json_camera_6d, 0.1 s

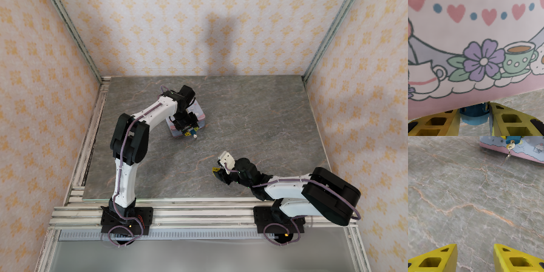R 58 129 960, -68 -22 70, 62 -68 39, 28. L -55 -25 1037, 30 47 83, 87 -49 -4, 23. Camera 963, 1 -49 -87
{"right": {"position": [0.058, 0.129, 0.960], "rotation": [-0.390, -0.697, -0.602, 0.619, -0.682, 0.390], "gripper": 0.028}, "left": {"position": [-0.055, -0.025, 1.037], "rotation": [-0.383, -0.736, 0.558, 0.873, -0.486, -0.043], "gripper": 0.023}}

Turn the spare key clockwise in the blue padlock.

{"right": {"position": [0.059, 0.133, 0.960], "rotation": [-0.399, -0.699, -0.593, 0.617, -0.683, 0.391], "gripper": 0.029}, "left": {"position": [-0.059, -0.032, 1.040], "rotation": [-0.391, -0.749, 0.535, 0.872, -0.488, -0.045], "gripper": 0.000}}
